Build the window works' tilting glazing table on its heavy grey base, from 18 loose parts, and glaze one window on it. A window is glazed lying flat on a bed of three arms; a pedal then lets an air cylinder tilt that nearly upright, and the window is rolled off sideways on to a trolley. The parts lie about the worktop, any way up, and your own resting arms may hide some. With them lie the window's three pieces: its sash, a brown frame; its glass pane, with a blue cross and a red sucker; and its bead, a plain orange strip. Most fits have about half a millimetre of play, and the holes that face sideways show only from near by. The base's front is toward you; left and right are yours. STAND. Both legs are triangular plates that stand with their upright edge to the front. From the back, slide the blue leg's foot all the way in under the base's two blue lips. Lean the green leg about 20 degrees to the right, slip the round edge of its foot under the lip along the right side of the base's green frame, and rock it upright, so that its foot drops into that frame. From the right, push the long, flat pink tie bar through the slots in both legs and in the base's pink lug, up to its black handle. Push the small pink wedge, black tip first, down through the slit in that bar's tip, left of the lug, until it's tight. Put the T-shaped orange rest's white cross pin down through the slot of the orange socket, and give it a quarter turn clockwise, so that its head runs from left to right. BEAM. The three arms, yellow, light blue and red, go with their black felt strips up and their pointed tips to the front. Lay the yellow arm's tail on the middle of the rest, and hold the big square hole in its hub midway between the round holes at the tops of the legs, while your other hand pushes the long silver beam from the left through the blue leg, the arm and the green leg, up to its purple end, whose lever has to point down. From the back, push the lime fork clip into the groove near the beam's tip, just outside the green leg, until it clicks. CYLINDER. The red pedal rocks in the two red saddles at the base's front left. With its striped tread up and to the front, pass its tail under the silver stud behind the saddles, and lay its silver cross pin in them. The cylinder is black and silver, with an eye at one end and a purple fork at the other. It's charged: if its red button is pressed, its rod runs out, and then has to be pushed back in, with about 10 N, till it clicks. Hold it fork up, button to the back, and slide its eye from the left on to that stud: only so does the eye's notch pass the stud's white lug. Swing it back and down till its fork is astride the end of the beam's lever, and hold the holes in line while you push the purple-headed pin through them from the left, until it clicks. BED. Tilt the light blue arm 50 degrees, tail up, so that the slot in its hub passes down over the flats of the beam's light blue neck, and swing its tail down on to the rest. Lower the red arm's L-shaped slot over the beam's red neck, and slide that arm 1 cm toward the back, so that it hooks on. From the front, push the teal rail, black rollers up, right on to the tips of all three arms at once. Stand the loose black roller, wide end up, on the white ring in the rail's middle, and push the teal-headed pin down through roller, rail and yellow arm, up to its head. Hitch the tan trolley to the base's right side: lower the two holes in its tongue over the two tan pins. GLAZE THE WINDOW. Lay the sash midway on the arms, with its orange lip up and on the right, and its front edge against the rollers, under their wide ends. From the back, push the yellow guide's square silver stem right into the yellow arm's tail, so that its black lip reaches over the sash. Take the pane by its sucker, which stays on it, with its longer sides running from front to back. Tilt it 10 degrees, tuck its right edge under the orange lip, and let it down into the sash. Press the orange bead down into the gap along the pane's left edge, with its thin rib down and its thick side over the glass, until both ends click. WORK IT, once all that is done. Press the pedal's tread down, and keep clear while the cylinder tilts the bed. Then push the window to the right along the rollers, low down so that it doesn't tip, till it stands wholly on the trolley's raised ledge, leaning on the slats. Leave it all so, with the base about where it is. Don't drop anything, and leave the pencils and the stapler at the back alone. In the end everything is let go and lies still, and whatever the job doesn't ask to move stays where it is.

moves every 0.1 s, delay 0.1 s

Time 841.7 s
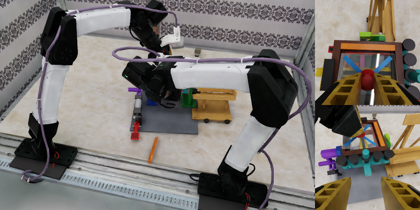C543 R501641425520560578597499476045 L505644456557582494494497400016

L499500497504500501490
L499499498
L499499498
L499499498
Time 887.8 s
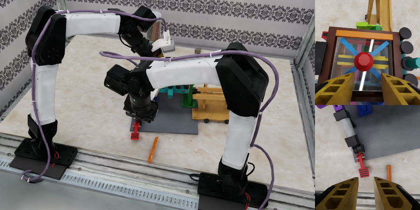C543 R480661407499593537594513470021 L499647454562578493498492400039

R523540479488496488500 L494449497496489486500
R524537481489495488500 L493444497492485484500
R522531484491495489500 L492442497489482482500
R522527486492495490500 L493441496488481481500
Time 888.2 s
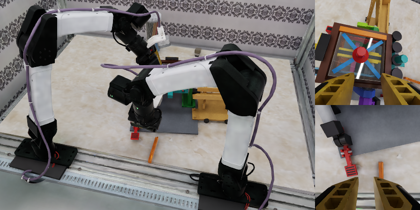C543 R484669403503595531596506472021 L494641451567574493511480403039

R521523487493496491500 L493441495487481480500
R521521488493496491500 L493440495487482480500
R518517490494497492500 L492440494487483480500
R516513492495498493500 L492441493488483480500
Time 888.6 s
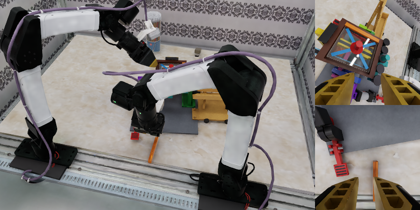C543 R487672401505596528597502475021 L489633448574567493528460413039

R514512492495499493500 L491443491488484480500
R515511492495499493500 L490444491488485480500
R515511492495500493500 L490445491488486480500
R515511492495500493500 L490446490488487481500
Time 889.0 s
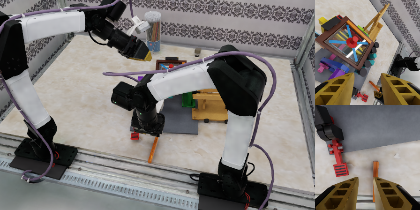C543 R486673401504596528597503476021 L484626444581559494538441429039

R514510493496500494500 L489448488487487481500
R511508494496500494500 L488449487487488481500
R509506495497500495500 L487451486487488481500
R507503496498500496500 L487452486487489481500
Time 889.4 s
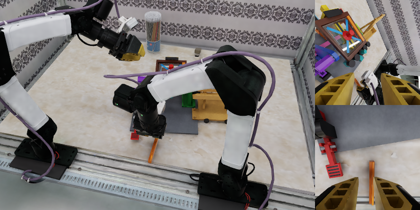C543 R489675400508596526597499476021 L478621439586551495542424450039

R505500497 L487454485487490482500
R503499498 L487455485488491482500
R502499499 L492460490495495485500
L493463490497496486500
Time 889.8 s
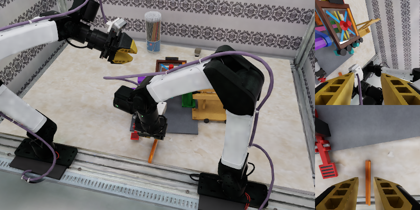C543 R490675399510596524597496476021 L473616434590543496540413472039

L493465491498496486500
L493468493501497487500
L493466493502497487500
L495465494504498488500
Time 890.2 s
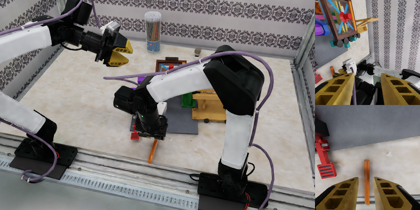C543 R490675399510596524597496476021 L471615431592539495538409484039

L496468495505498489500
L496468495506499489500
L495470495505499489500
L495470495505499489500
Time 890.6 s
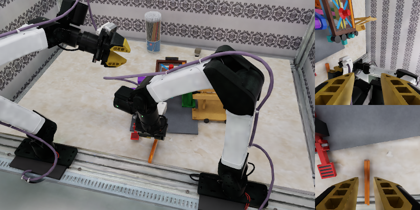C543 R490675399510596524597496476021 L470614429593537495536407491039

L495470495506499489500
L496470495507499489500
L497470496508499489500
L498471497510500490500
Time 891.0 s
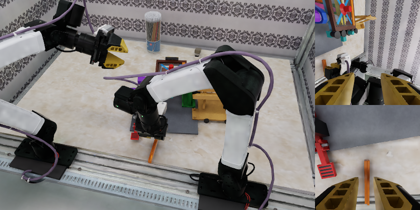C543 R490675399510596524597496476021 L468614428594535495534406497039

L499471499511500491500
L500471500512500491500
L500472500512500491500
L500472500512500491500
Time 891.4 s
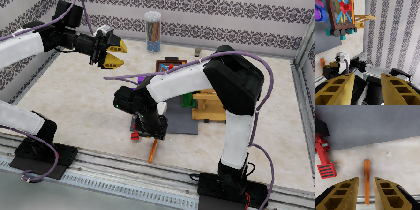C543 R490675399510596524597496476021 L468613427594533496533406498039

L500475500511500492500
L501481501508501494500
L501489503505500497500
L501493503503500498500
